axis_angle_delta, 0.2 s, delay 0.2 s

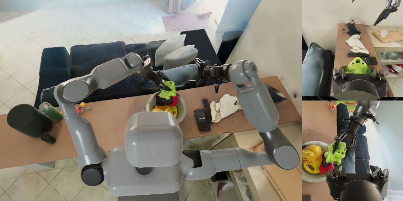R 462 -260 424, 53 49 -70, 79 1 61, 89. L 467 -174 288, -9 -76 -64, -99 2 12, 68. Camera -98 -22 1190, 46 -3 -89, -6 -100 0

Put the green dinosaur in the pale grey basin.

right position: 0.0 0.0 0.0; gripper: 8.9
left position: 0.1 -3.7 2.8; rotation: -0.98 0.18 -0.13 7.2; gripper: 2.7
